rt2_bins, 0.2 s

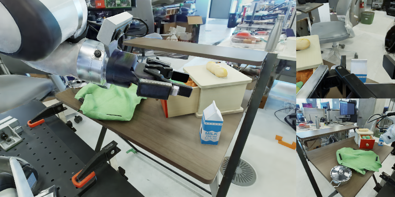R 520 -192 156, 60 -76 -24, -79 -62 1, 64. Camera 239 -361 315, 60 61 -52, 70 -72 -4

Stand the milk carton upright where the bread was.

1 128 128 128 128 128 128 72
